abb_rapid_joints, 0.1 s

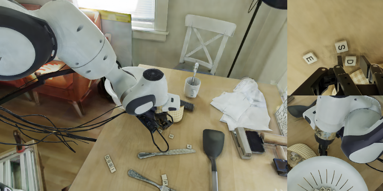R joints 9 38 -5 -115 10 164 -10, 645 40 17, 20 2 -98, -12 99 0, 35. Camera 322 -340 686, 37 62 -69, 86 -51 -1
MoveAbsJ [9.0,38.1,-5.0,-114.8,10.0,163.7,-9.8], vmax, fine, tool0;
g_MoveTo 35.4;

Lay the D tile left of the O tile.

MoveAbsJ [8.5,38.6,-4.5,-114.1,10.0,163.6,-10.5], vmax, fine, tool0;
